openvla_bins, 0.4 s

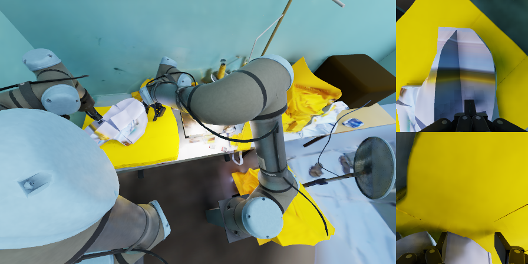R -271 -86 808, -42 79 45, 80 55 -23, 64. L -460 -51 664, -9 49 87, -80 -55 23, 0. Camera 740, 10 -49 -86

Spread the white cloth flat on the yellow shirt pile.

128 128 128 128 128 128 186 130 134 133 128 128 128 0
